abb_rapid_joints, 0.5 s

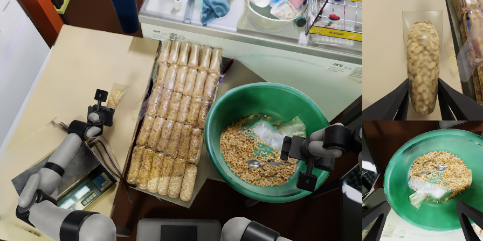R joints -38 114 -19 -116 5 -75 -79, 296 -373 396, -2 -8 -100, 28 96 -8, 90. L joints -32 53 -37 -90 62 32 4, 571 295 143, 68 -15 -72, -23 -97 -1, 35. Camera 58 -38 1216, 40 2 -92, 3 -100 -2
T_ROB_R: MoveAbsJ [-38.5,114.1,-18.7,-115.8,5.3,-74.6,-78.9], vmax, fine, tool0;
T_ROB_R: g_MoveTo 89.5;
T_ROB_L: MoveAbsJ [-32.1,53.5,-36.6,-90.2,62.0,31.7,3.6], vmax, fine, tool0;
T_ROB_L: g_MoveTo 34.9;

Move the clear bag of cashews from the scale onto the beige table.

T_ROB_R: g_MoveTo 89.3;
T_ROB_L: MoveAbsJ [-33.1,35.7,-33.5,-73.9,53.8,31.6,5.6], vmax, fine, tool0;
T_ROB_L: g_MoveTo 18.4;
